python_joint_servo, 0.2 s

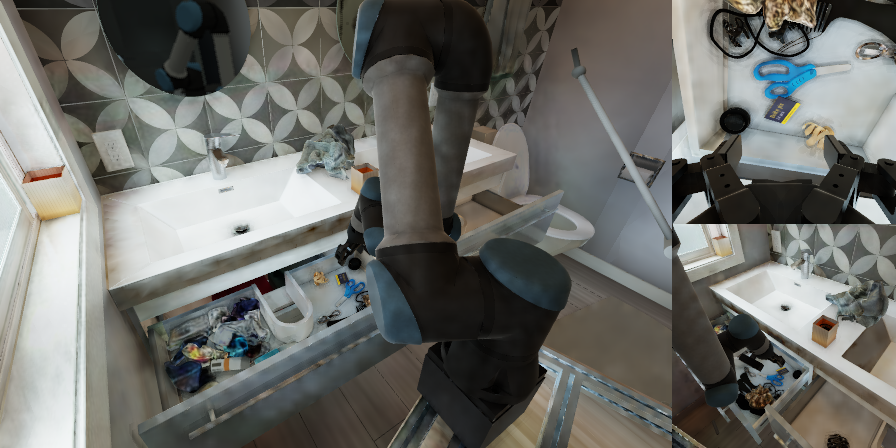R joints -208 -45 135 -196 -80 142, 495 -58 -123, 33 3 -94, -20 98 -4, 73. Camera -154 398 522, 71 -44 -55, -53 -85 0
arm.servo_j([-3.622, -0.788, 2.355, -3.426, -1.391, 2.484])
arm.gripper.move(0.073)

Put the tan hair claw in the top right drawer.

arm.servo_j([-3.479, -0.687, 2.327, -3.600, -1.433, 2.815])
